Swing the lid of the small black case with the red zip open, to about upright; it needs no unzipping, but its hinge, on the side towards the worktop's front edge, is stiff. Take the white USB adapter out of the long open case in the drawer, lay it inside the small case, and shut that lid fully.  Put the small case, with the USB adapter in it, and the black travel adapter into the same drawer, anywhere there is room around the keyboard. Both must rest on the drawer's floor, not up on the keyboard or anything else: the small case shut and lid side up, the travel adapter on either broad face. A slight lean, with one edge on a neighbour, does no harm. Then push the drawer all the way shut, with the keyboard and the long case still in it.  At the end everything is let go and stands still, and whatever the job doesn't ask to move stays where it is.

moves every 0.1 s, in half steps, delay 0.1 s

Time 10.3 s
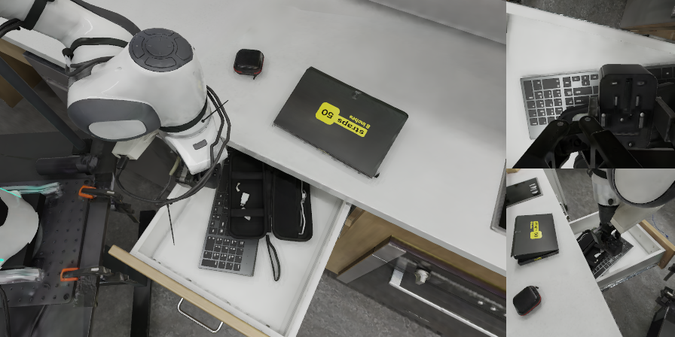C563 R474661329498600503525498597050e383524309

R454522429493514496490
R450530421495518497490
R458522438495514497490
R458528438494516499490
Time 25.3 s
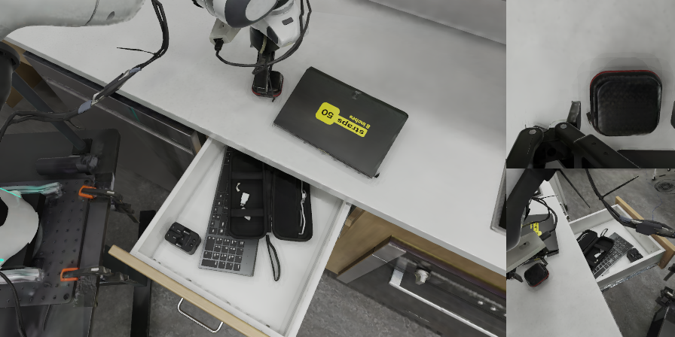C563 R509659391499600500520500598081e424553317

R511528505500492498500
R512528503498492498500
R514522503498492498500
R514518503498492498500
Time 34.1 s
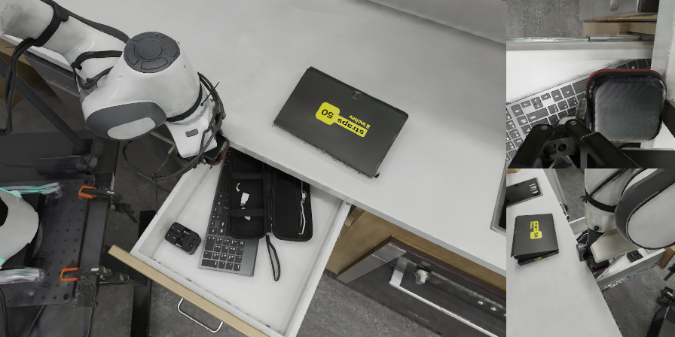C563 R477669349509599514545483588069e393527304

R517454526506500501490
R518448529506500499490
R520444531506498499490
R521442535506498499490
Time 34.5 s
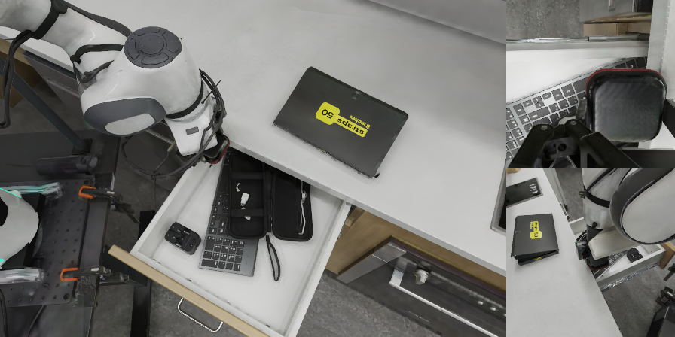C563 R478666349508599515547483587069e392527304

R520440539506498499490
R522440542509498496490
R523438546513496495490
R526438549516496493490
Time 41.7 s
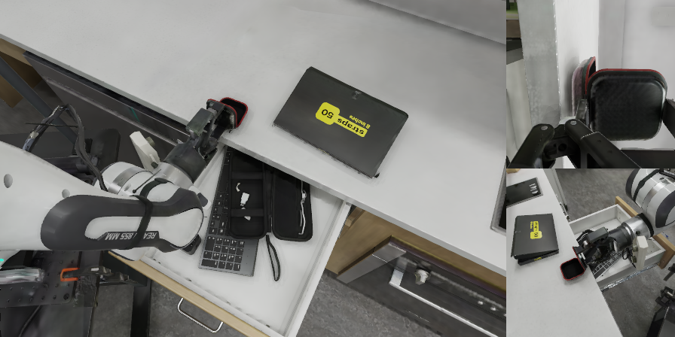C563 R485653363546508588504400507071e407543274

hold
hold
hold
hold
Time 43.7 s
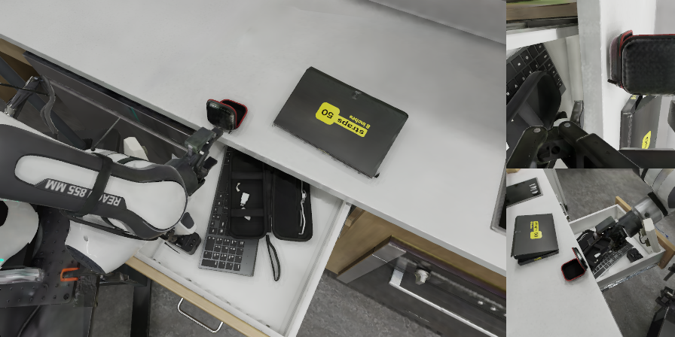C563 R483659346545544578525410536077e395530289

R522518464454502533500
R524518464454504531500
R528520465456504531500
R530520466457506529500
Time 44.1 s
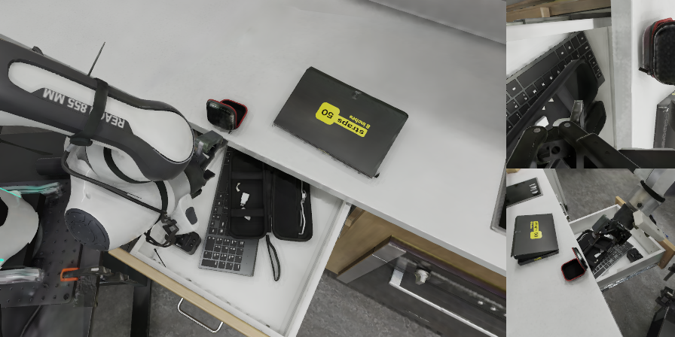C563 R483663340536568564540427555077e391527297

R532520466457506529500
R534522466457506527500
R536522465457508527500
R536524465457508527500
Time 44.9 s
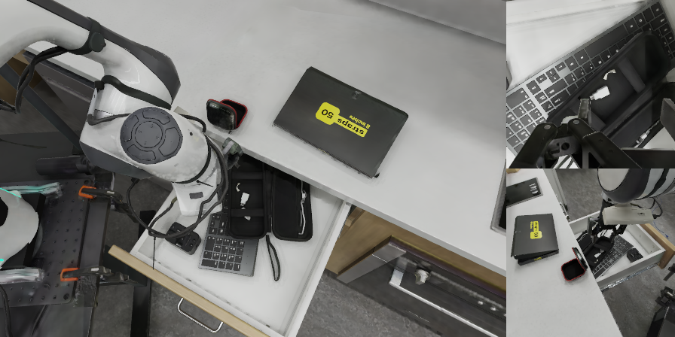C563 R487668329515596526561471574061e394528303

R525524489498546518482
R523524489500548516491
R523524489500548516500
R523524491500548516500
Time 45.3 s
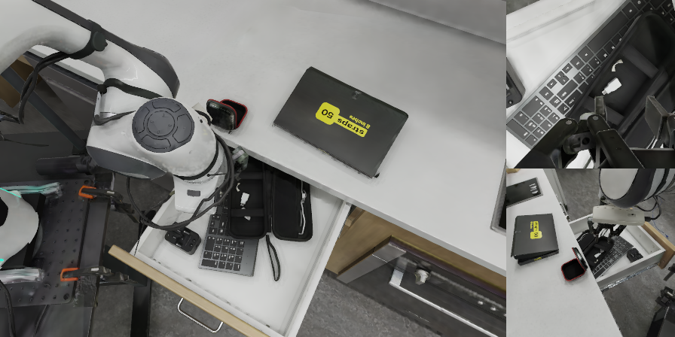C563 R488669326513597520579477558040e395528304

R523524491500548516500
R523526491500550516500
R521526490500550516500
R521526490499550516500
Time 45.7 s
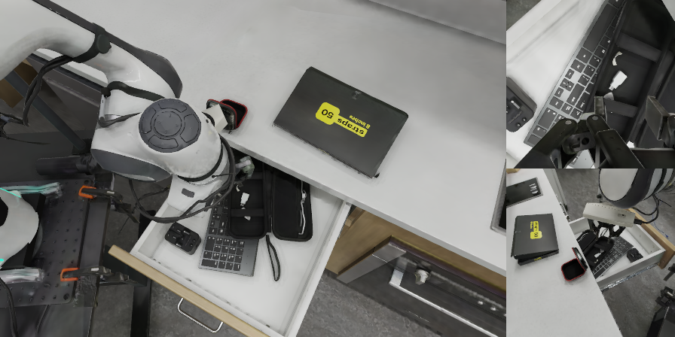C563 R489670325512598518592483534040e396529304

R521528490499548516500
R522528493499548516500
R522528493499548516500
R522528493498550518500
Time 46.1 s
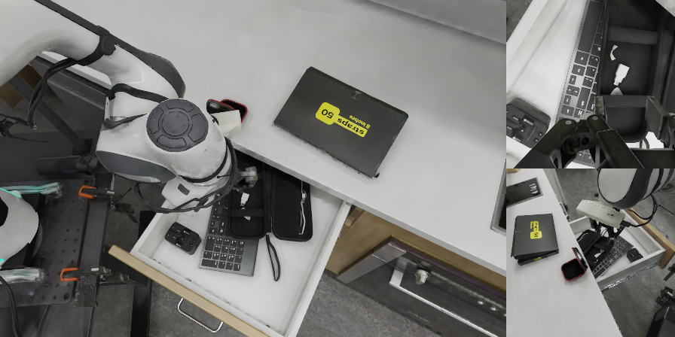C563 R489671323510598516599489509040e397529305

R520530492498550518500
R520530492498550518500
R527548500499540514500
R531560507497528512500
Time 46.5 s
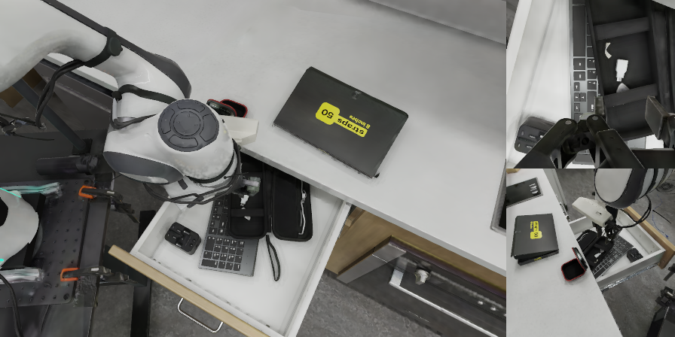C563 R490672323507599515598496482040e399530306

R533568509498518510500
R532568511496510507500
R532562511495504503500
R531554509
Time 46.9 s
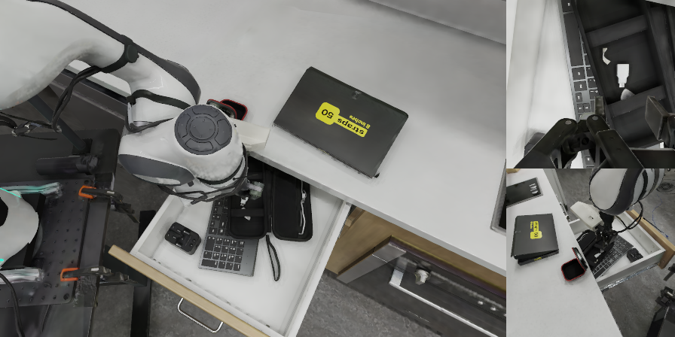C563 R491677325504599516596500472040e404533306

R529548508
R527542506
R528540504
R528540504
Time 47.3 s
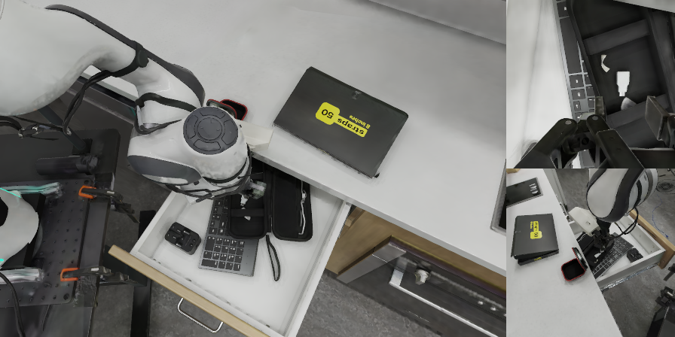C563 R492681327504599515596501471040e408535307

R526540504
R524536501
R521532498
R522530495
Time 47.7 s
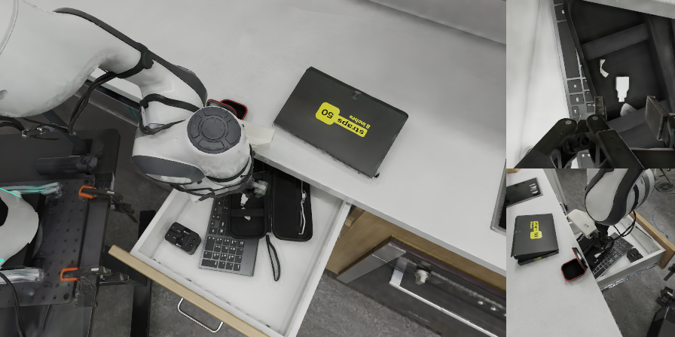C563 R493683328504599515596501471040e409537307

R520528494
R520526494
R520526494
R517524498
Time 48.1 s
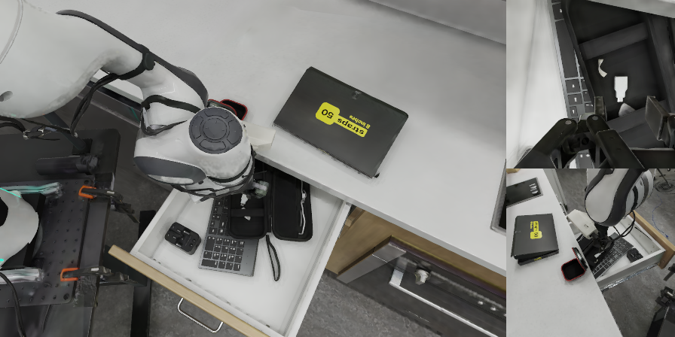C563 R494684328504599514596500471040e411538307

R513518499
R508510500
hold
R500496500
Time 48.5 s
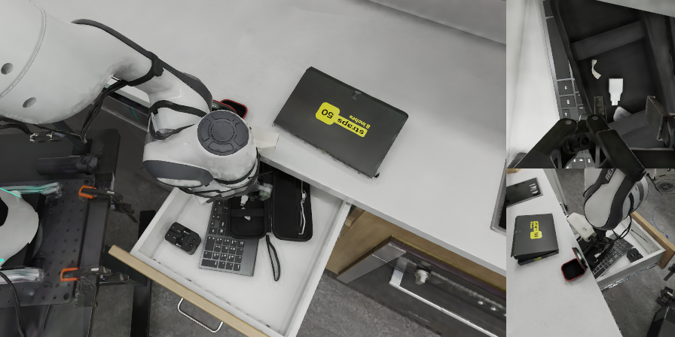C563 R496687327504599513596500472040e413540308

R496494499
R496494499
R494494499
R494494499
R494494499
R494494499
R494494499
R494496499
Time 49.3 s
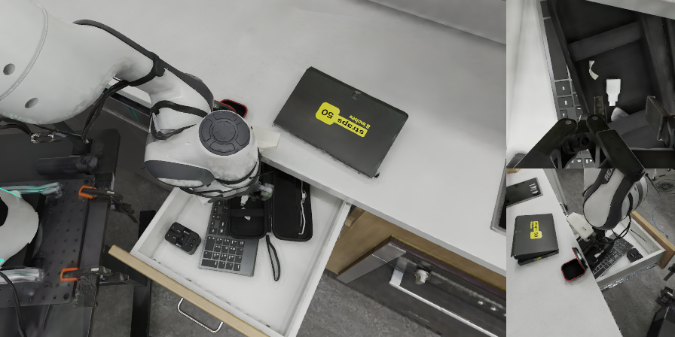C563 R497687327504599513596500472040e413540308

R492498500
R492500500
R494500501
R496500501
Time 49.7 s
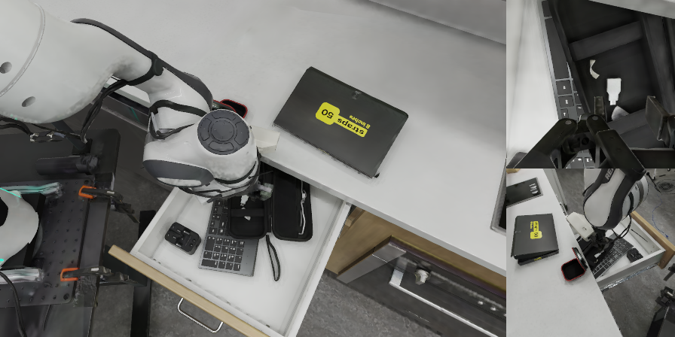C563 R496686327504599513596500472040e413539308

hold
hold
hold
hold
R500518502502502500485
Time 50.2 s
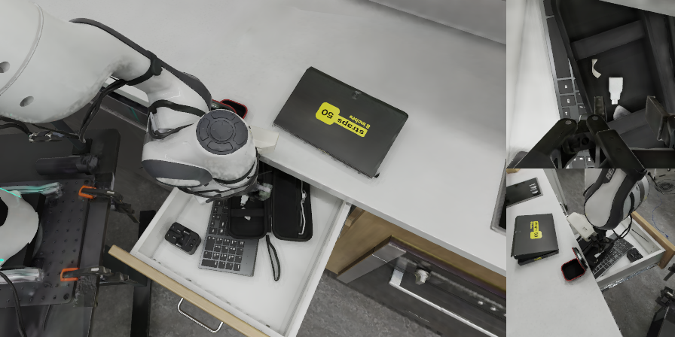C563 R496686327504599513596500472040e413539308

R497534503502502500485
R499534504502502500488
R503542507
R508544508
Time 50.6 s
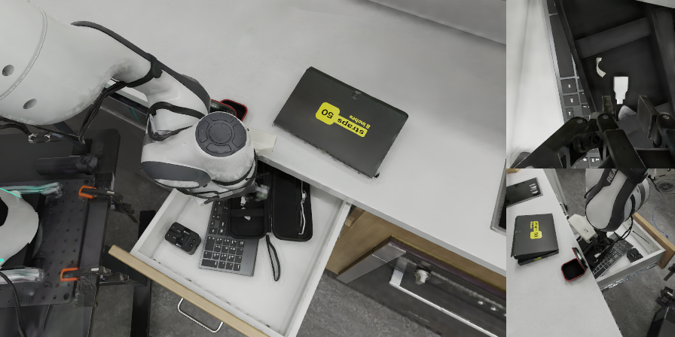C563 R494688327503599513596501472025e413540308

R510546510
R512544511
R514540511
R516536512
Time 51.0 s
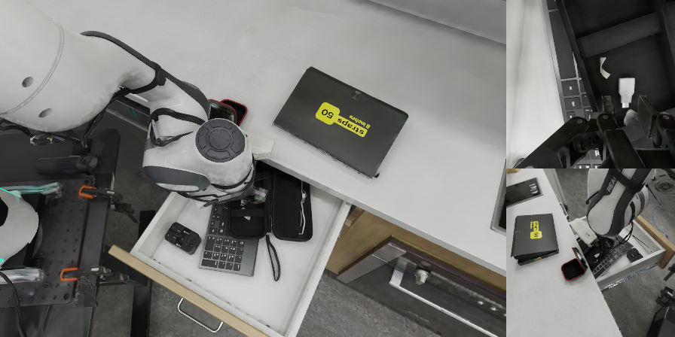C563 R493693327503599513596501471025e416542308

R518534512
R520534513
R520534511
R520530511
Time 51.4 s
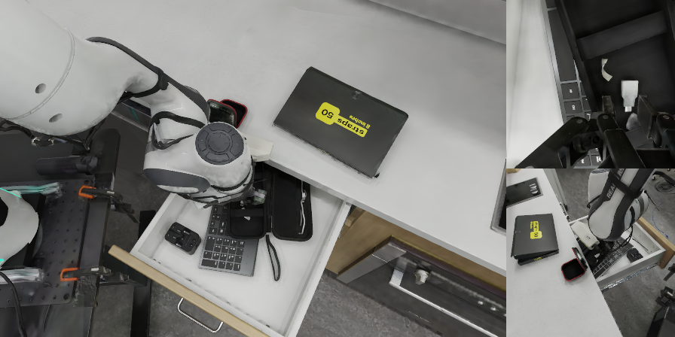C563 R493695328503599513596501471025e417543308

R520524511
R519520508
R519518508
R519516508
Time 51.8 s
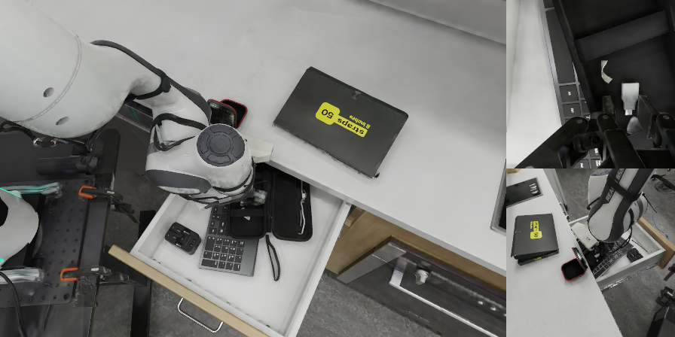C563 R493696328503599513596501471025e418544308

R517516508
R517516508
R513512507
R507506506
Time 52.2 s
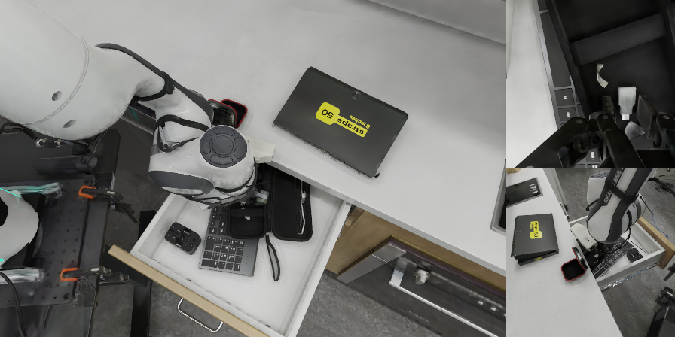C563 R495698328504599513596500471025e420546308

R503502503
hold
R500496500
R498496500
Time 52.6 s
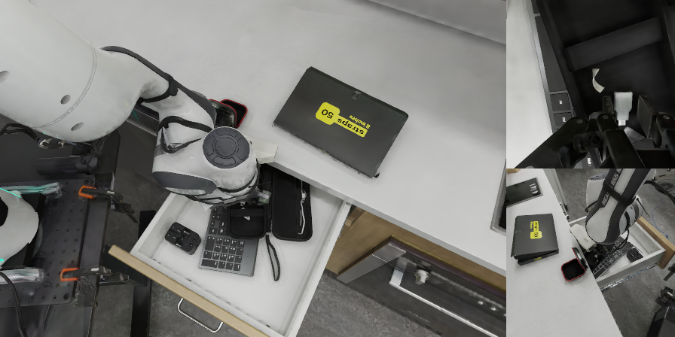C563 R496699329504599514596500471025e421547308

R498496500
R496498499
R496498499
R496498499
R496498499
R496498499
R496498499500498500475
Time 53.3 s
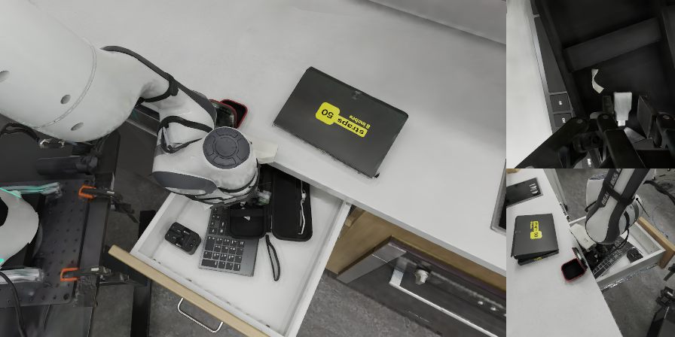C563 R496699329504599514596500470025e421547308

R496498499500498500475
R496498499500498500478
R497498497500498500483
R497498497500500500483
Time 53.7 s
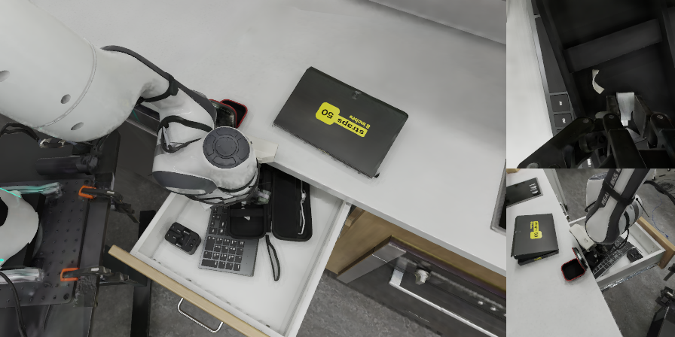C563 R496699329504599514596500471016e421547308

R497498497500500500483
R497498497
R497498497
R497498497
R498498498
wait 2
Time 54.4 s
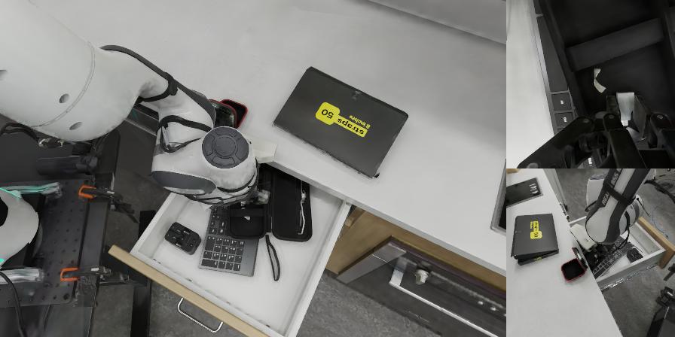C563 R495699329504599514596500471016e420546308

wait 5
R498472498
R497444493
R496416491
R490398488
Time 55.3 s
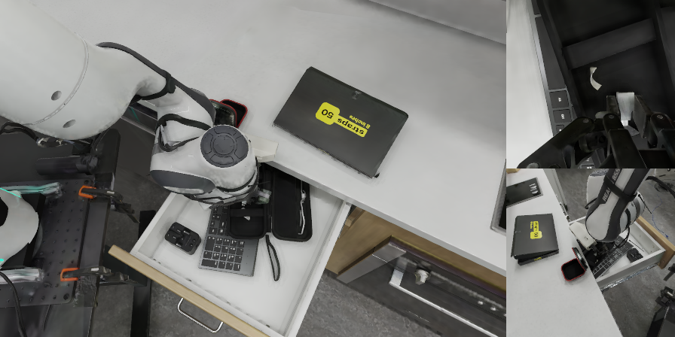C563 R497694328506599514596499471016e417543308

R488378489494504507490
R486368491490506510490
R488354491485512513490
R492348488480514516490
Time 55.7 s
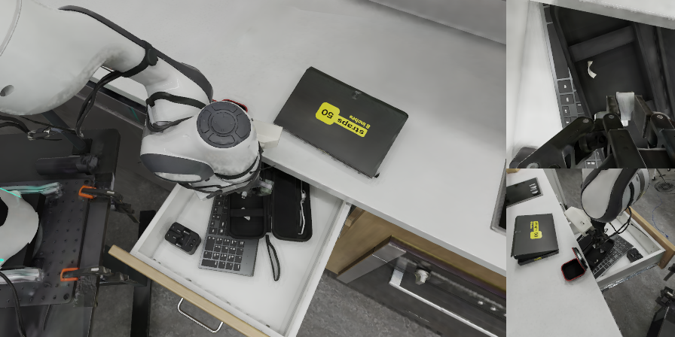C563 R497678328504599513596500470016e408536308

R504352511478516516490
R516358532476518515490
R524400557479516514490
R529440572481514512490
